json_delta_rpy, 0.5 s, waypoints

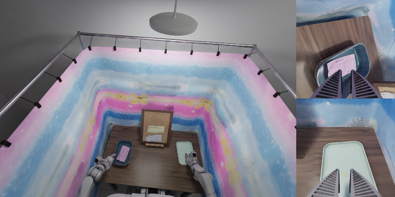R 476 -314 104, 66 -1 -75, -1 -100 0, 24. L 377 375 143, 63 -14 -77, 71 -31 64, 21. Camera -47 70 1460, 66 4 -75, 9 -100 3

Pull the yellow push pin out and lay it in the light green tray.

{"done": true}
